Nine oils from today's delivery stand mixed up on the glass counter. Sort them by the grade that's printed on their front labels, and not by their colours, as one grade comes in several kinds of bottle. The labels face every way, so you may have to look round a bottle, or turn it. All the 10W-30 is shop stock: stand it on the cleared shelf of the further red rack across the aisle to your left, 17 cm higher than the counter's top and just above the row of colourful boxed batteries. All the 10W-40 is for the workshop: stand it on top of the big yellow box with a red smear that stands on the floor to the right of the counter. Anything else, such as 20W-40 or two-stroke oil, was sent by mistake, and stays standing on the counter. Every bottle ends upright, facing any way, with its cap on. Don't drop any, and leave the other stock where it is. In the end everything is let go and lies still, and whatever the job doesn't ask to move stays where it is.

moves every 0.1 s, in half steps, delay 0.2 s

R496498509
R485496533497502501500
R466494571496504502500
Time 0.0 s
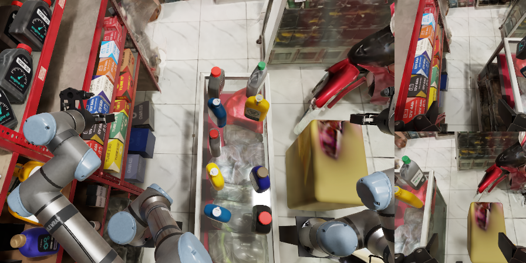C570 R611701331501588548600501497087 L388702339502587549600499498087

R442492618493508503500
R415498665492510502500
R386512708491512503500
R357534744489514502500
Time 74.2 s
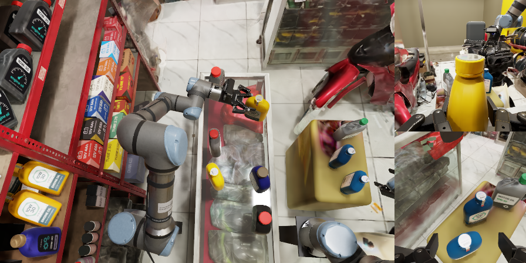C570 R665796300461577551579500561087 L537775380594524476475500403055

L499498502500500500460
hold
hold
hold
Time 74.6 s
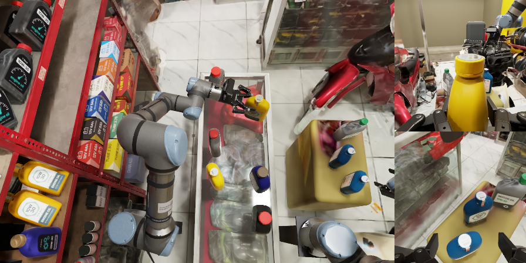C570 R665796300461577551579500561087 L537775380594524476475499403055

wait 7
L501476498
L501454498
L489428502500486500490
L479408505500472500490
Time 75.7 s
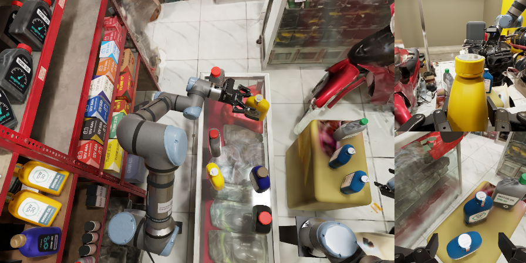C570 R665796300461577551579500561087 L537774380594524476475500403055

L466406508499458497490
L457410510499448497490
L450414510501440496490
L446418509501436496490
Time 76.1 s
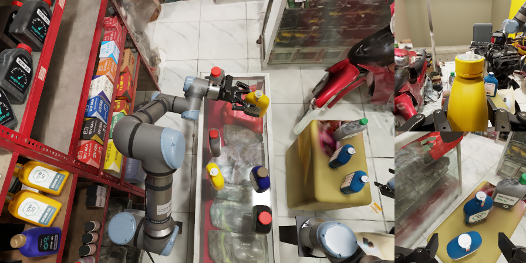C570 R665796300461577551579500561087 L535765381596525485484500401055

L443418510501432496490
L442418511501432496490
L441418513501432496490
L441420513501432496490
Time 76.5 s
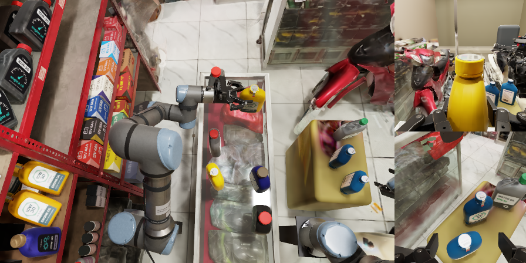C570 R665796300461577551579500561087 L529755383596524512513500401055

L441422513501432496490
L443424512501434496490
L443424512501434496490
L442424511501434496490
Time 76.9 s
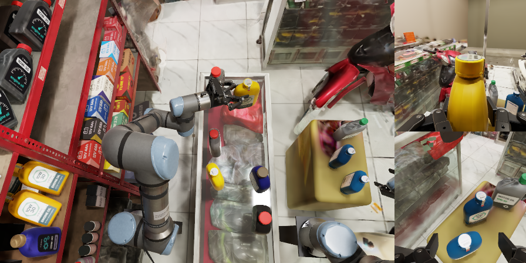C570 R665796300461577551579500561087 L521745385589523539540500408055

L442424511502434497490
L440424510502434497490
L440424510502434497490
L440424510502434497490
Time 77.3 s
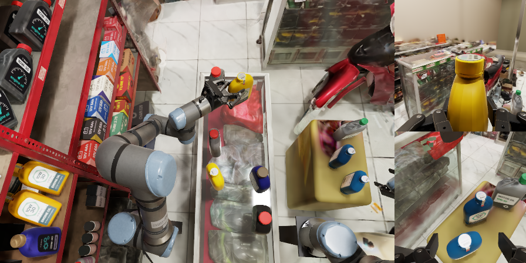C570 R665796300461577551579500561087 L515737386577522559561500421055

L441426509504434498490
L441426509503434499490
L441428509503436499490
L442430507501438498490
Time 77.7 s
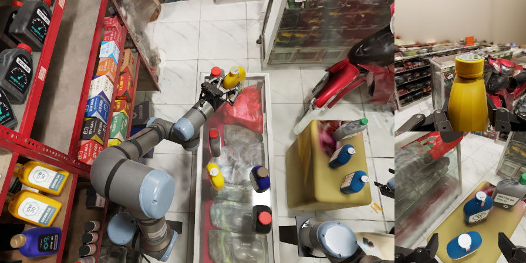C570 R665796300461577551579500561087 L507727388556520581582500443055

L452436506501446498490
L461448505501456498490
L472464503501470498490
L483476500503482499490
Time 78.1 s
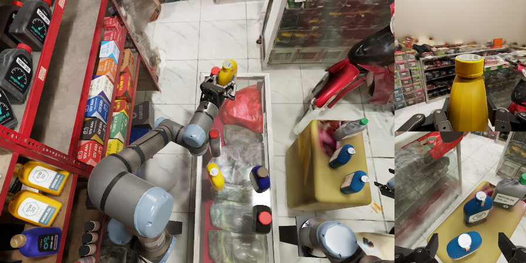C570 R665796300461577551579500561087 L501719389534520592594500465055

L493486500502490501490
L497492501
L500496500
hold
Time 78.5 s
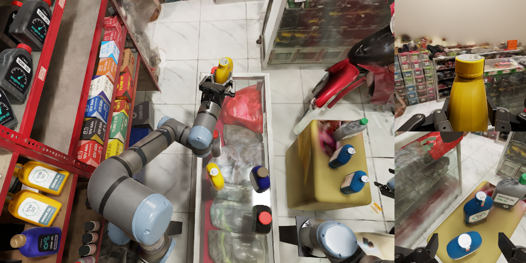C570 R665796300461577551579500561087 L498717389527519594596500472055

hold
hold
L486502507498496499490
L442506529498482499490
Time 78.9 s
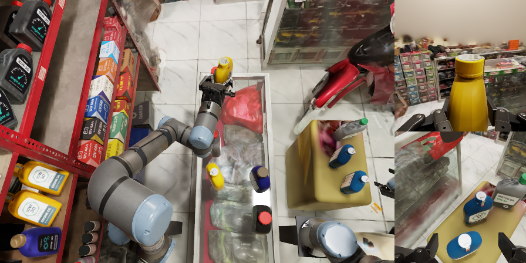C570 R665796300461577551579500561087 L498716389526519594596501473055

L374512555497464498490
L289516580497440498490
L204520592495416497490
L246520572497428498490
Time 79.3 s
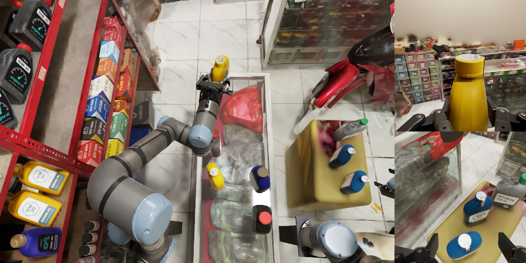C570 R665796300461577551579500561087 L490717393518520596598500482055

L192520560497414498490
L269514535498436499490
L207514519498418499490
L275510508500436500490
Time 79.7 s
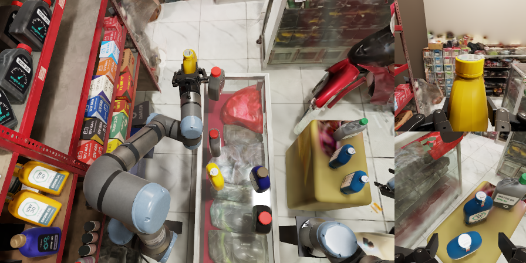C570 R665796300461577551579500561087 L456719403485521597599499515055

L211510486499416502490
L276508481499436502490
L219506455501418503490
L284504458501436503490
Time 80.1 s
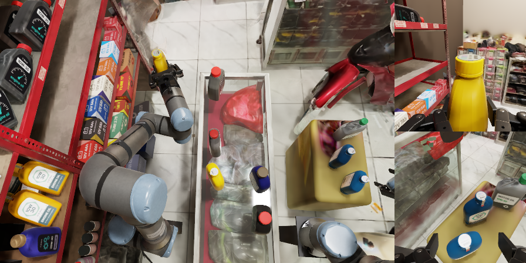C570 R665796300461577551579500561087 L425720403457521588590499544055

L241500426502420504490
L303500437502438504490
L270498408504426505490
L263494383504418508490
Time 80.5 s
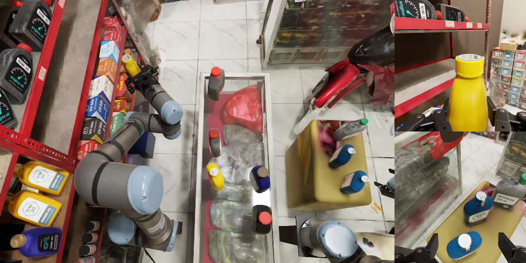C570 R665796300461577551579500561087 L397720397433520571573500569055

L309494400504434505490
L317492389503432507490
L345492393503440507490
L376492409503450507490
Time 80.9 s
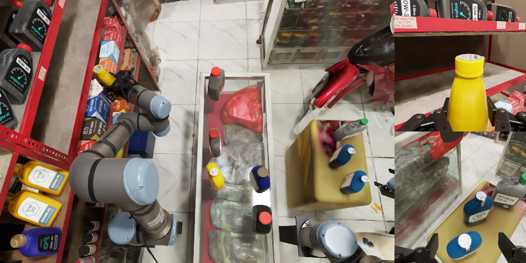C570 R665796300461577551579500561087 L371719386414517548549500587055

L414496435501466506490
L449498458501478503490
L471502478499488502490
L486504488
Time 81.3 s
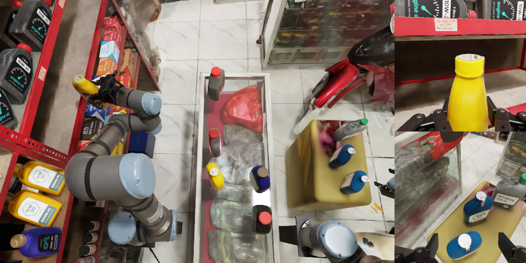C570 R665796300461577551579500561087 L358717376406514531532500595055

L492506494
L495506497
L496506499
L497506501
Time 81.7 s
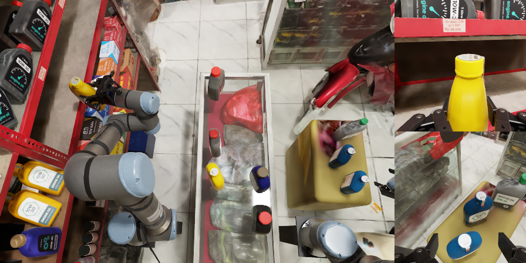C570 R665796300461577551579500561087 L356717374405514529529500596055

L500504500
hold
hold
hold
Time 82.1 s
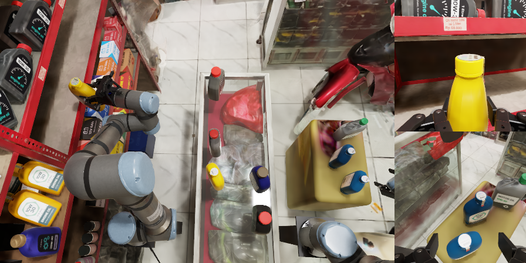C570 R665796300461577551579500561087 L356718374405514528529501596055

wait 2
L489496505
L478492507
L473492508
L463490509
L460490509
L462490510
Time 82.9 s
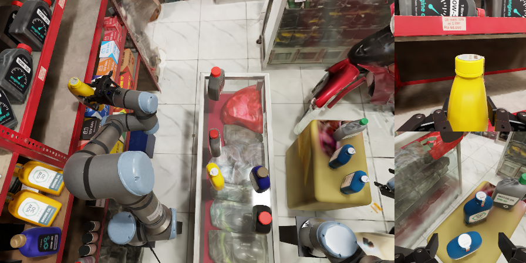C570 R665796300461577551579500561087 L354717375405514529529501596055

L459492511
L458494513
L461496512
L458498513
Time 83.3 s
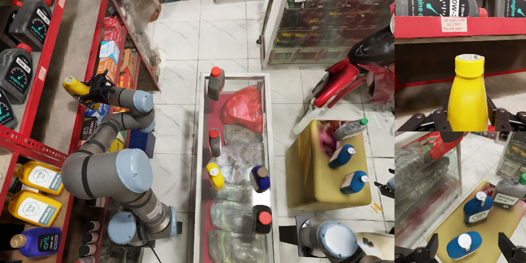C570 R665796300461577551579500561087 L349716376405514529529501596055

L456498511
L459498511
L458498513
L458498513
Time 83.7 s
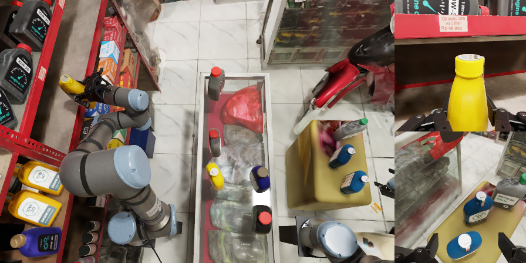C570 R665796300461577551579500561087 L345716377405514529529501596055

L461498512
L458498513
L456498511
L459498511
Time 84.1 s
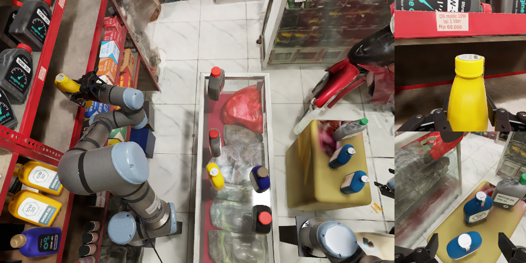C570 R665796300461577551579500561087 L340716379405514529529501596055

L458498513
L458498513
L461498512
L458498513
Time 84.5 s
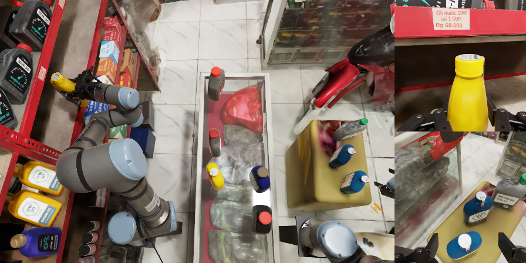C570 R665796300461577551579500561087 L335716380405514529529501596054

L456498511
L459498511
L458498513
L455498513
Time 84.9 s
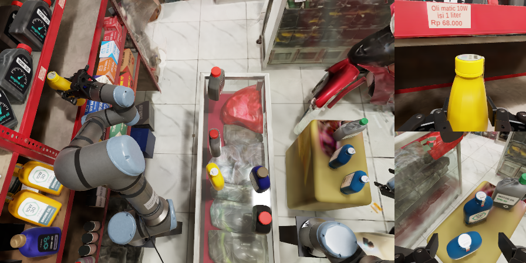C570 R665796300461577551579500561087 L330716382405514529529501596054

L461498512
L458498513
L456498511
L459496511
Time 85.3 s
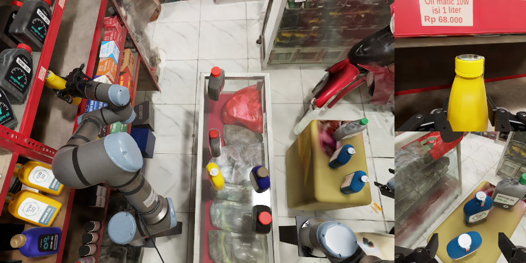C570 R665796300461577551579500561087 L326716383405514529529501596054

L458496513
L456496511
L461498512
L459502511
